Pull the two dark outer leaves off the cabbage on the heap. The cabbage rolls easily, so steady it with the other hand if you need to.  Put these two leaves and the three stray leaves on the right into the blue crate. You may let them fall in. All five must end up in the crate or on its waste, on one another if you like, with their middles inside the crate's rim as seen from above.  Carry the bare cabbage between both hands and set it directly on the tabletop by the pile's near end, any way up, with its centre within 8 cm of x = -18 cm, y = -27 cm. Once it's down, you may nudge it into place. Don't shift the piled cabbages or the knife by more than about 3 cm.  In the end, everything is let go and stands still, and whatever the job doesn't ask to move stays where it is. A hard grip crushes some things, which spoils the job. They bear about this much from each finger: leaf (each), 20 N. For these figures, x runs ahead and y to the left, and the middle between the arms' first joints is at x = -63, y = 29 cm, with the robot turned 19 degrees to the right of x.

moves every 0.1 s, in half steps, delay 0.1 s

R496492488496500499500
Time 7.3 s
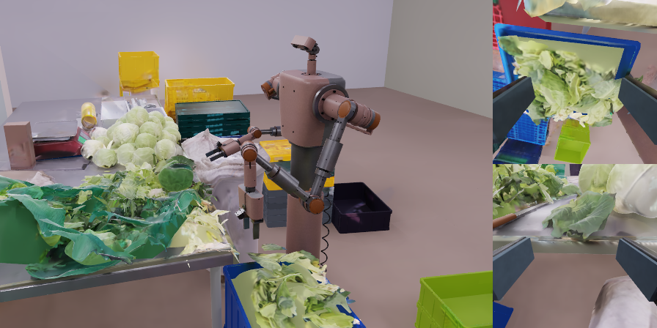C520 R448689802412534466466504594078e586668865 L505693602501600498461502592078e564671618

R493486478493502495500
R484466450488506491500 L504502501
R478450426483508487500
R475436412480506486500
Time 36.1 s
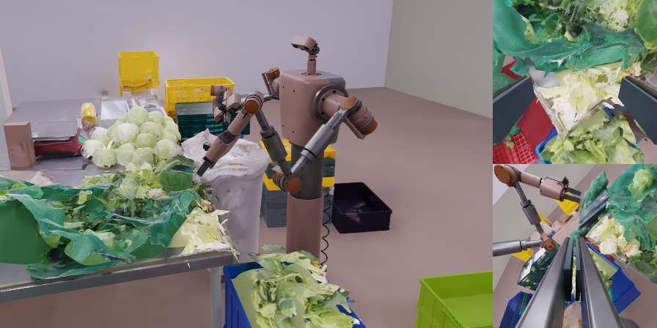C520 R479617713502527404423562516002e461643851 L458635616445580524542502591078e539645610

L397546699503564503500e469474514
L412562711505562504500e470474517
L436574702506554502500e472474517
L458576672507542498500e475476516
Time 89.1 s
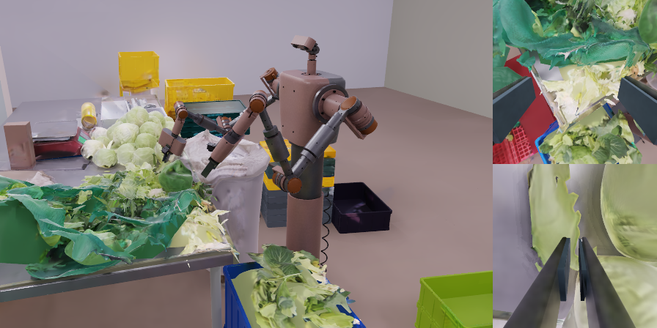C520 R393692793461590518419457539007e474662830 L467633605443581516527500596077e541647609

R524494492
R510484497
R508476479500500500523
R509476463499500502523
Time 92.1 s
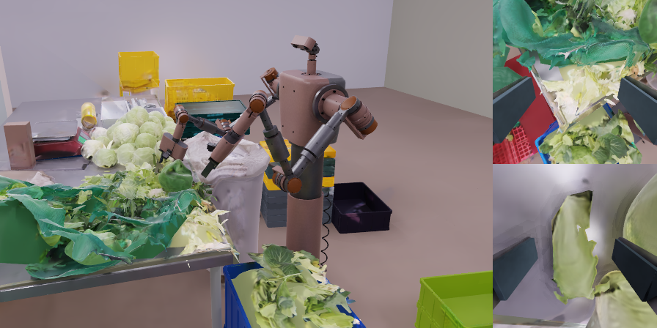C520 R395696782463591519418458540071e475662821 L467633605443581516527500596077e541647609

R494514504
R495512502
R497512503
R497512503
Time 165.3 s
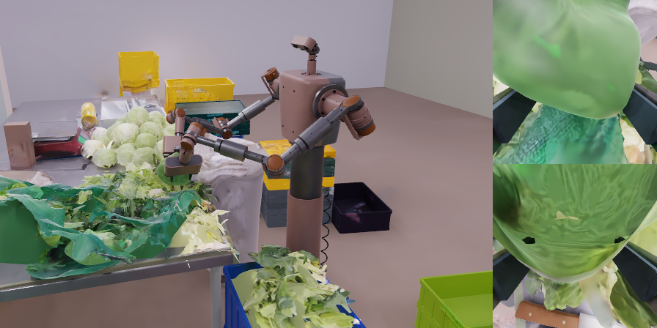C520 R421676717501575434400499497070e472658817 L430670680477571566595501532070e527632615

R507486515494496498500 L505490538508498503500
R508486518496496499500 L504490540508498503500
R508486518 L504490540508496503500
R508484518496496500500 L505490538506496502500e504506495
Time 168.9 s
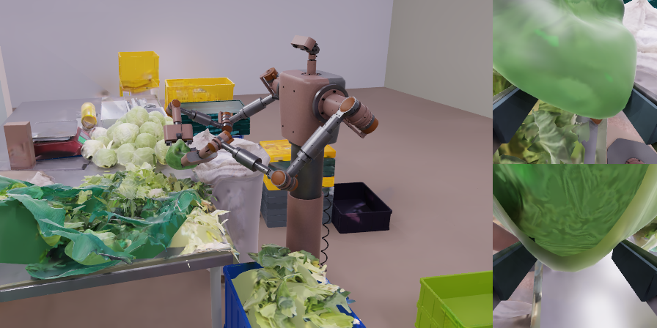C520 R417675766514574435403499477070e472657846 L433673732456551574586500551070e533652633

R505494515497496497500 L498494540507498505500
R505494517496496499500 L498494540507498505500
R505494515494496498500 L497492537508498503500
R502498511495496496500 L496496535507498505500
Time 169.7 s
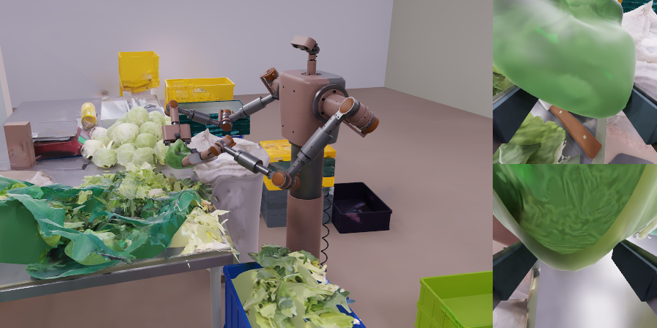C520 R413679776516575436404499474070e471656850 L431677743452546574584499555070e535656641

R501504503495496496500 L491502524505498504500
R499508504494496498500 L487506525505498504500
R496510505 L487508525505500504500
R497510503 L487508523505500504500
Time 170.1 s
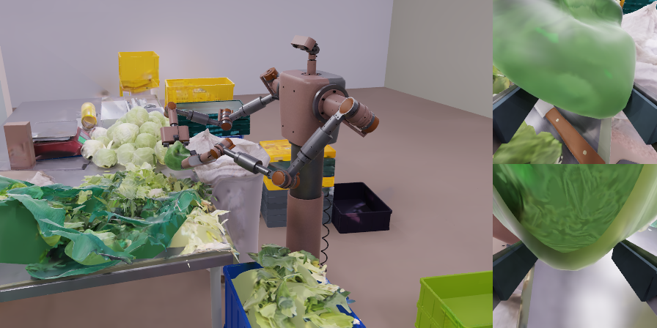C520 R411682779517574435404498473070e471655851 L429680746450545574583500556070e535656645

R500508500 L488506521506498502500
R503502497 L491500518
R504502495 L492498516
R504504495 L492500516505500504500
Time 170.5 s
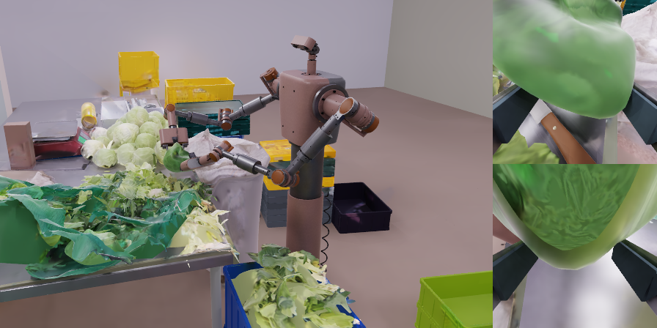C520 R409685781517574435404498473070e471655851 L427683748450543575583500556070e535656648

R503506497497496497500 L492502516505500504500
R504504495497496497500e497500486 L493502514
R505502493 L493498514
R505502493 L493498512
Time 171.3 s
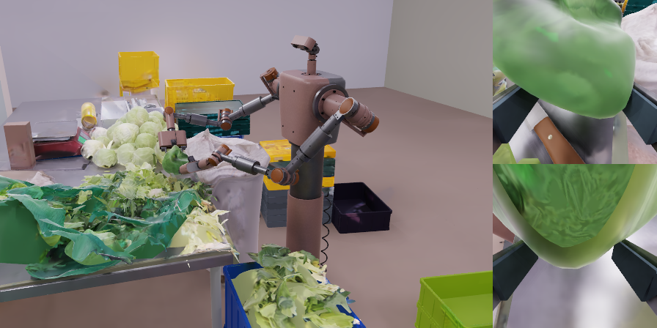C520 R407689783518574435404498472070e471654851 L426688751449542575582499557070e534656650

R510500491 L497494509
R510500491 L497494508
R510498489 L497494508
R509498488 L497494508
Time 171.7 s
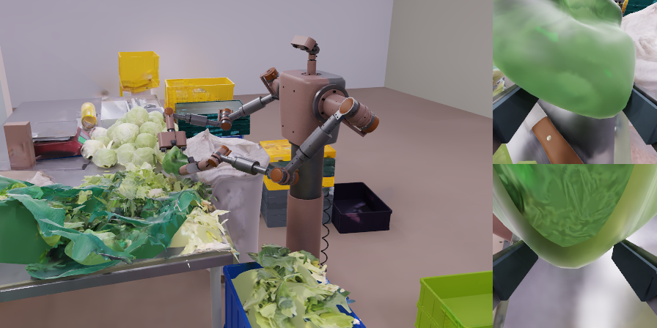C520 R407690783518574435404498472070e471655851 L426689751448542575582500557070e534655650

R509498488 L497494508
R510498489 L497494508
R510496491 L497492509
R508496490 L498492510
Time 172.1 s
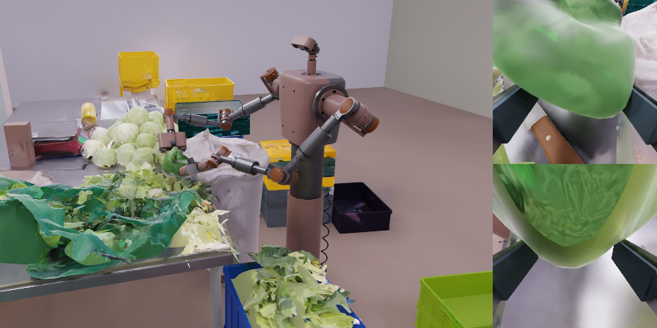C520 R407691784518574435404498472070e471655851 L425690751448542575582499557070e533655650

R509496488 L499492508
R509496488 L497492508
R510496489 L497494508
R510498489 L497494508
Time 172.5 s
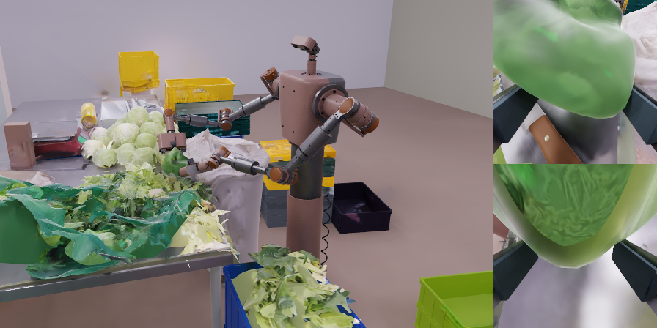C520 R407692784518574435404498472070e471655851 L425691751448542575582499557070e533654650

R510498489 L499492508
R509496486 L498492506
R509494486 L498490506
R510492489 L499490508
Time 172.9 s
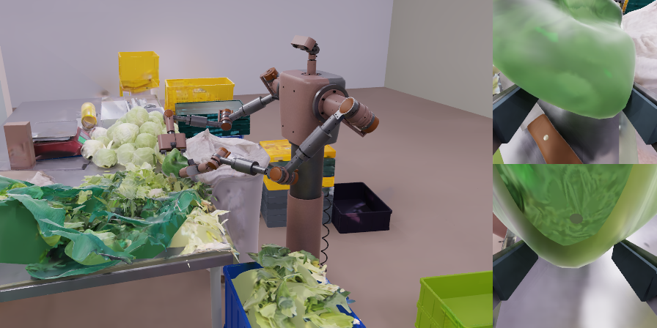C520 R407693784518574435404498472070e471655850 L425692751448542575582499557070e533654650

R510492489 L497488508
R509492488 L497488508
R509492488 L499488508
R510492489 L499488508
R510492489 L497488508
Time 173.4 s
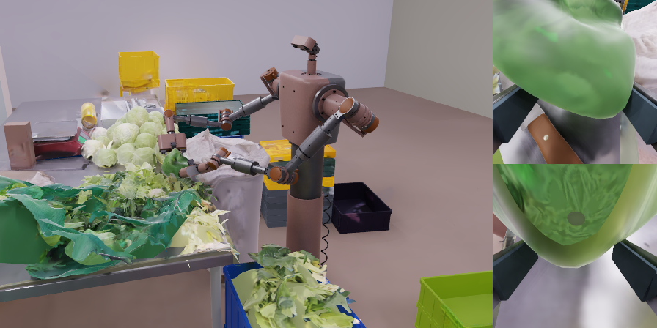C520 R407693784518574435404498472070e471655850 L425692751448542575582499557070e533654650

R510492489 L498488506
R507490492497496497514 L499488508
R506490496497496497509 L499488508
R502490501 L497488508
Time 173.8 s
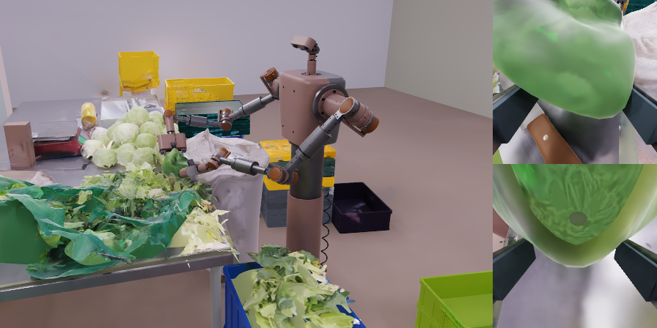C520 R407692784519574435404500472079e470654850 L425691751448541575582498558070e533654650

R497488508 L500488506
R494486511 L500490506
R493488514 L500492506
R492474523 L499494504
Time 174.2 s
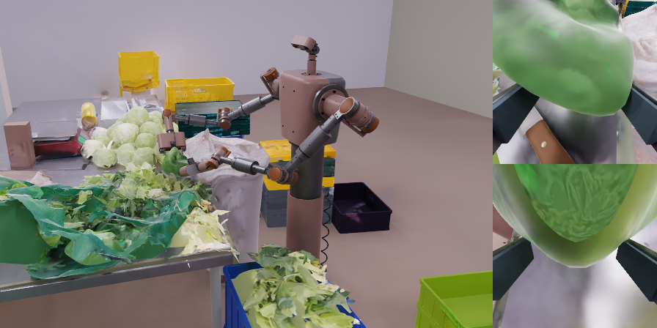C520 R407691785521573435405501470079e469652851 L425690753448540575582500557070e533654651

R489458530 L499494502
R486444531500502500500
R488442532
R490424526504510501500
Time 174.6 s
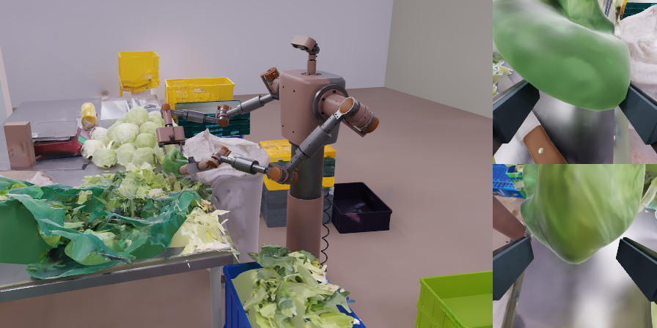C520 R405681791522572435405500469079e467649853 L425689753448540576583500556069e533654651

R492408521508518503500
R496398518507518505500
R496396518507518505500
R494398517509518505500
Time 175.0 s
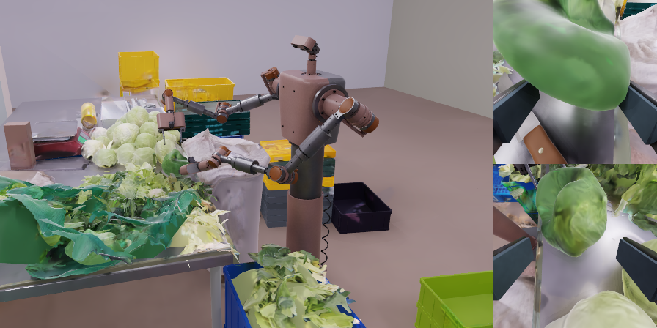C520 R404661794512576436401501483079e464644856 L425689753448540576583500557069e533654651

R494400515509516505500
R497426509505512504500e481476487
R497452508504508501500e488486485
R500480504
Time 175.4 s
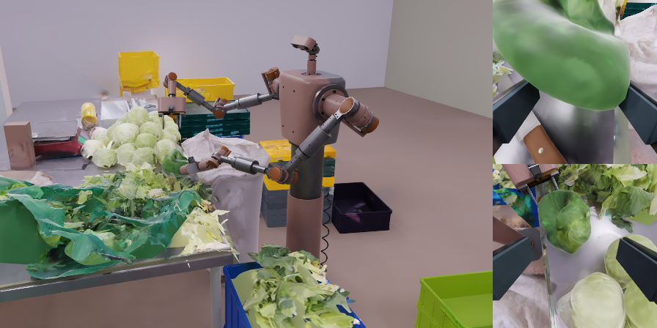C520 R403646797504579438400500493079e461639856 L425689753448540576583500556069e533654651

R500494500
hold
hold
hold
L507498492
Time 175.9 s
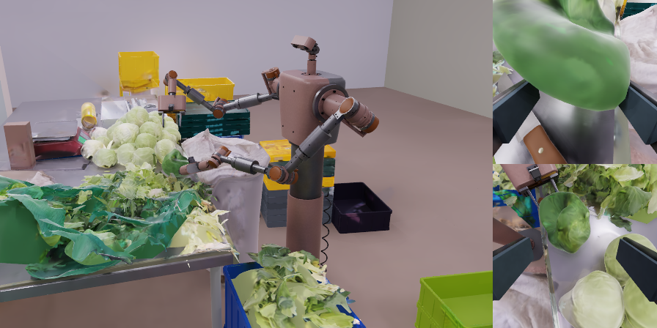C520 R403645797504579439400500493079e461639855 L425689753448540576583500556069e533654650

L515498482
L511498487
L513500488502498501500
L520500486502496501500e534536495
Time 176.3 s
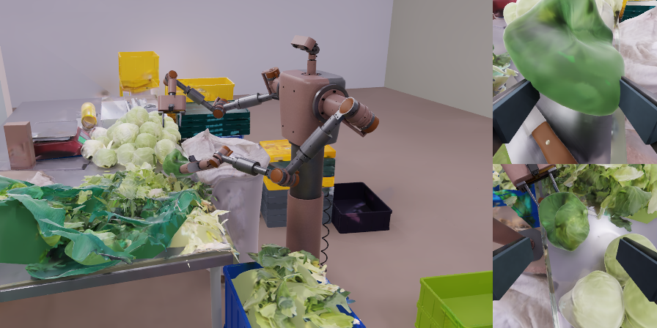C520 R403645797504579439400500493079e461639855 L427686751447538576582499557069e535657648

L526500482499494502500e541542498
L517500489
L518502492500494500500
L522500491500492500500
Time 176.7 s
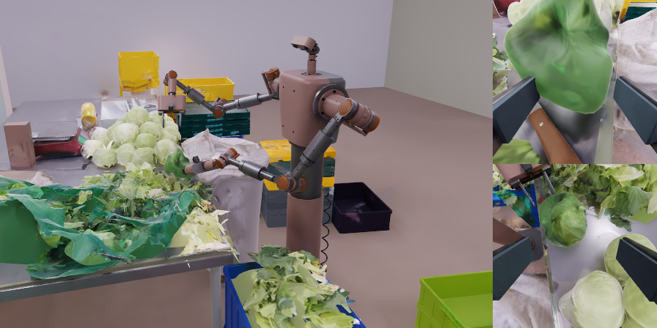C520 R403645797504579439400500493079e461639855 L431686748444538574580500561069e541663647

L522500493499492502500
L514502497500496500461
L504502500500500500461
L500502500500500500480
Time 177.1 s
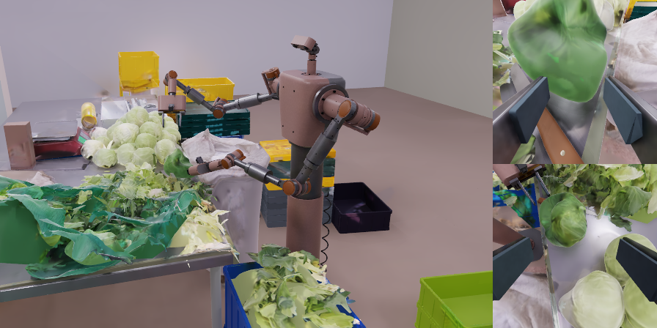C520 R403645797504579439400500493079e461639855 L435687748442538572578500563034e546667648

hold
hold
hold
hold
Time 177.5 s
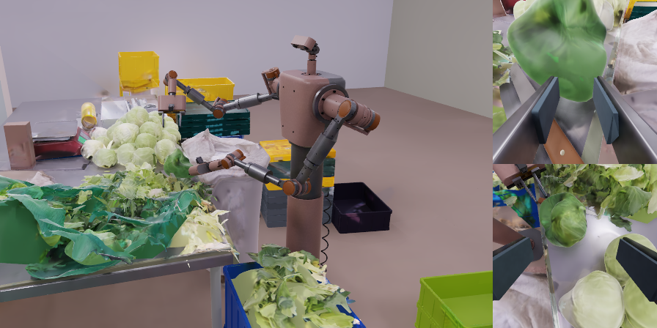C520 R403645797504579439400500493079e461639855 L434687748442538572578500563030e546667648

hold
L493500506
L488502510
L487502512
L487500512
L487502512
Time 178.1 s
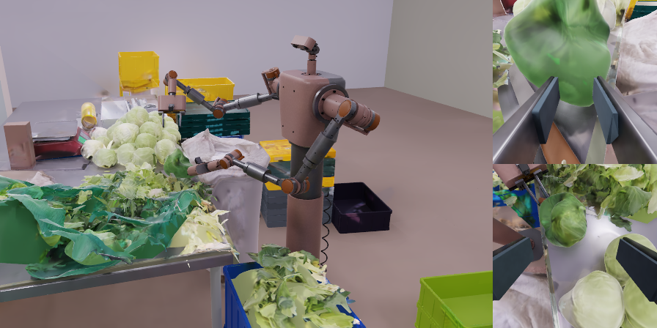C520 R403645797504579439400500493079e461639855 L432688750442538572577500563030e544666650

L491500507
L493500508
L491500507
L490500509
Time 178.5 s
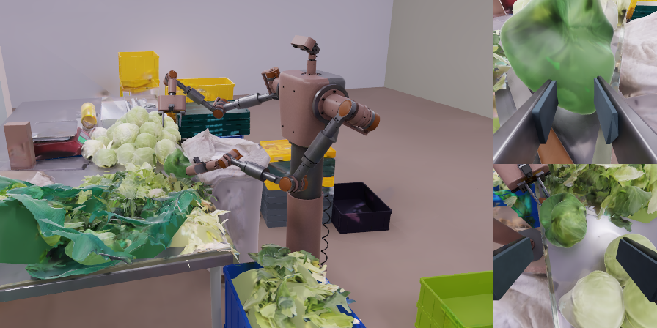C520 R403645797504579439400500493079e461639855 L430688751441538571577500563030e542664652

L491502507
L493502506
L495502507
L495500507
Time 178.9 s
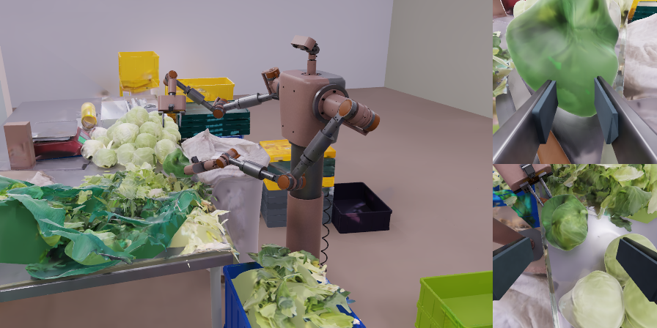C520 R403645797504579439400500493079e461639855 L428688752441538571577500564030e541663653

L494500504
L494500504
L496502505
L496502505
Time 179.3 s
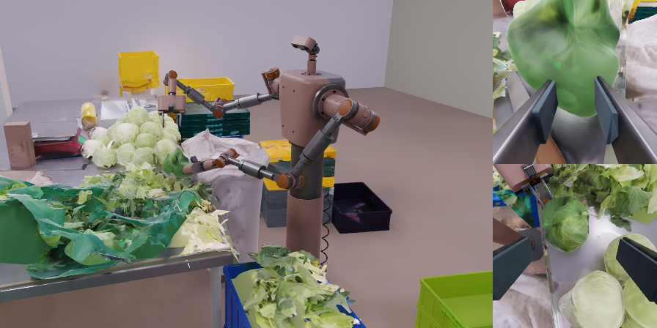C520 R403645797504579439400500493079e461639855 L427688753441538571577501564030e540662653

L498502506
L499502504
L497500503
L497500503
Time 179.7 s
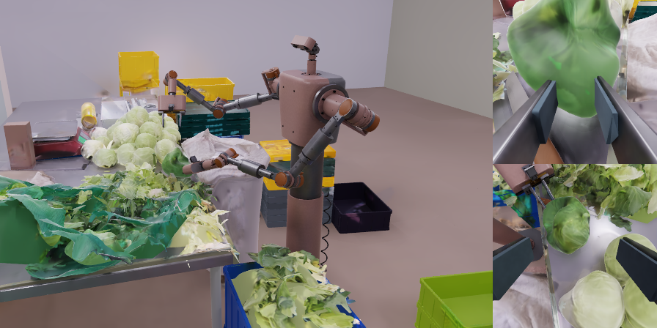C520 R403645797504579439400500493079e461639855 L426688753441538571577501563030e538660653

L499502504
L499500504
L496500505
L496500505
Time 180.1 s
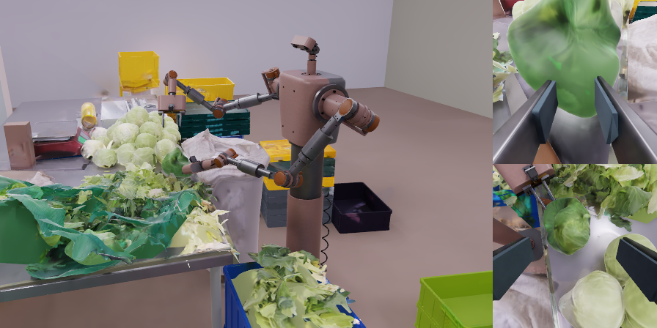C520 R403645797504579439400500493079e461639855 L426688754441537572577500563030e537659653

L497502503
L499502504
hold
hold
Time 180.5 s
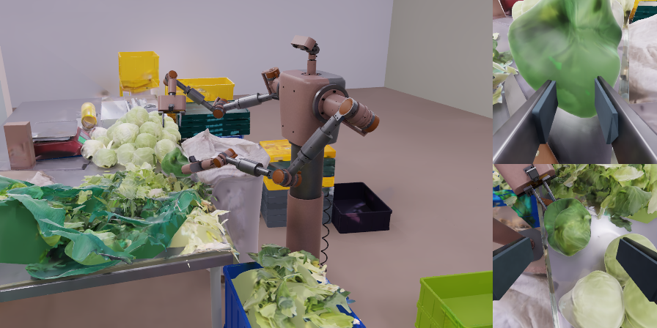C520 R403645797504579439400500493079e461639855 L425688754441538571577501563030e536658652

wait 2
L501496498
L504492495
L505486491
L508480490
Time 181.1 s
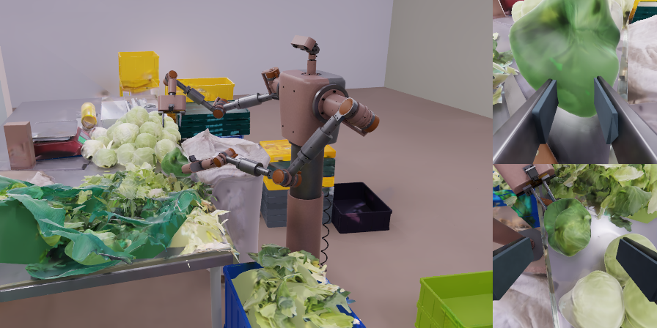C520 R403645797504579439400500493079e461639855 L426686755441538572578500563030e536658652

L509478488e515516499
L509478486e515516499
L516454474500500500509
L525432462500500500509
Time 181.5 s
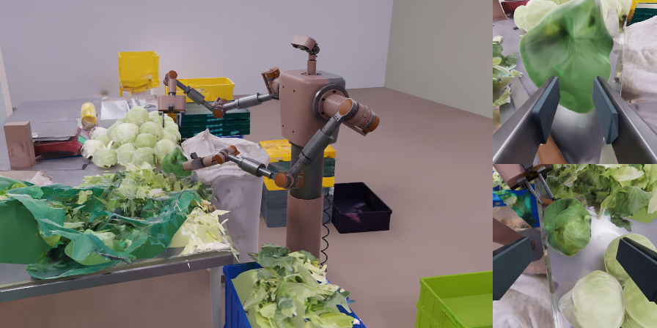C520 R403645797504579439400500493079e461639855 L429681752442538572578500563036e539661649

L526420448498498499512
L526420441496494499509
L526420431493490495512
L526418424491486495509
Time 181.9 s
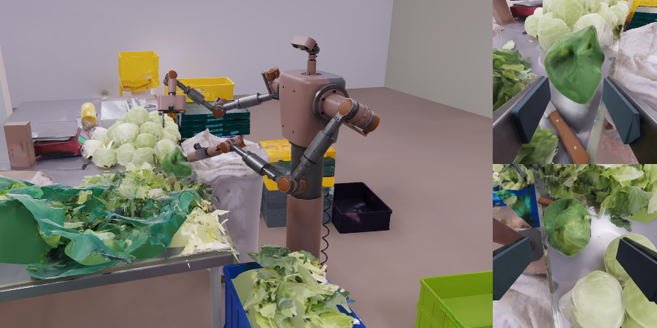C520 R403645797504579439400500493079e461639855 L435666740441542569575498566054e540662642

L525418420489486494512
L525418420489486494509
L523420421490484492511
L523422425492484493509
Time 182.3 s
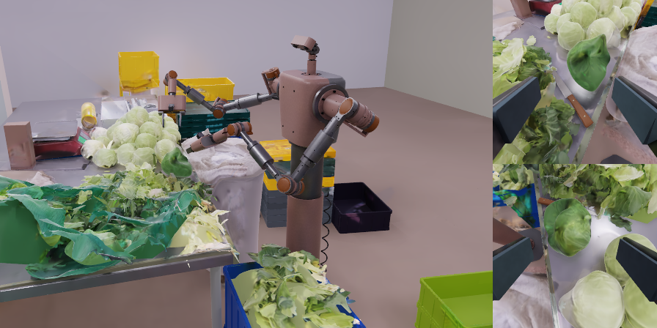C520 R403645797504579439400500493079e461639855 L441648722436551557566498575073e538657634

L518442445492490497506e477462459
L511460464494494498500e480466461
L504482482
L500494494
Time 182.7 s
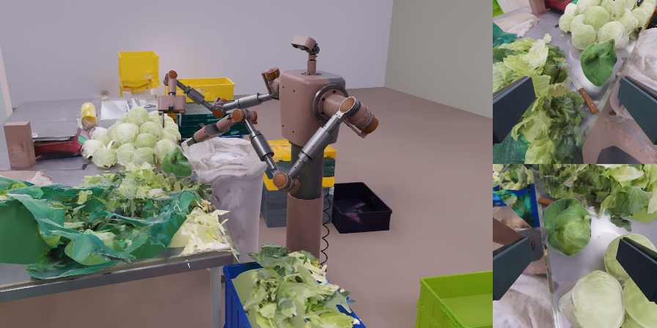C520 R403645797504579439400500493079e461639855 L442640715434554553562500578077e535653629

hold
hold
hold
hold
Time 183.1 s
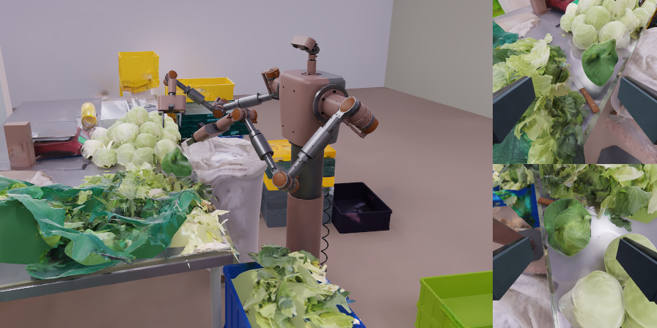C520 R403645797504579439400500493079e461639855 L442640715434554553562500578077e534652629

hold
hold
hold
hold
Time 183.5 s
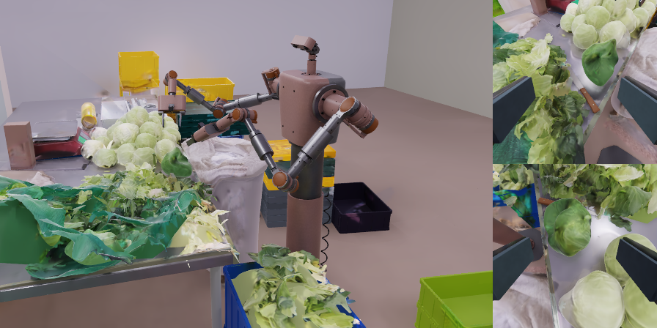C520 R403645797504579439400500493079e461639855 L442640715434554553562500578077e534652629

hold
hold
hold
hold
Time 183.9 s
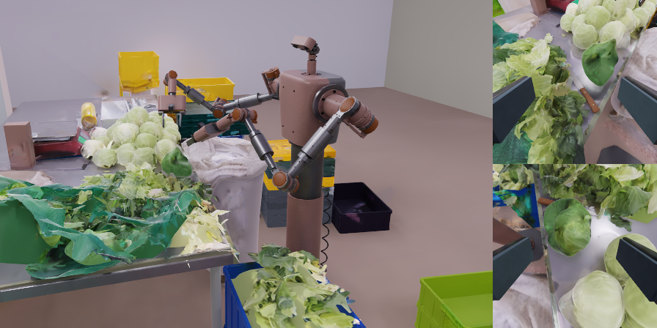C520 R403645797504579439400500493079e461639855 L442640715434554553562500578077e534652629

done
